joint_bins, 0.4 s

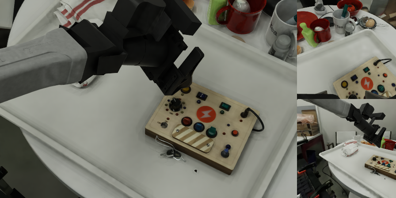R joints -12 129 105 -15 10 7, 578 -143 140, 72 -32 -61, -40 -92 1, 74. Camera 169 -383 817, 41 31 -86, 60 -80 0

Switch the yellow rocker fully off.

128 118 118 127 126 127 255
